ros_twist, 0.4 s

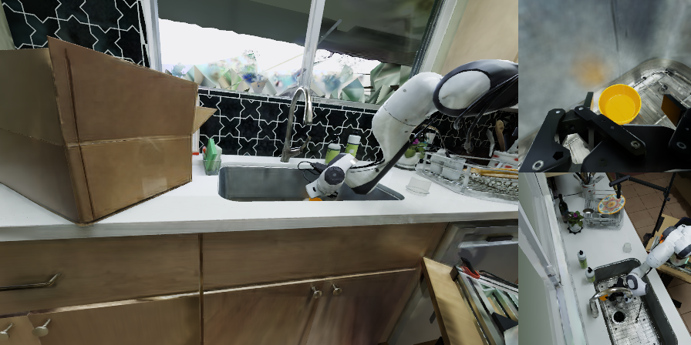R 424 588 116, 79 24 -57, 17 -97 -18, 88. Camera -515 418 510, 81 49 -33, 54 -83 10

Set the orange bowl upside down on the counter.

twist: {linear: {x: -0.018, y: 0.004, z: -0.029}, angular: {x: -0.15, y: -0.07, z: 0.14}}
gripper: {position: 0.088}
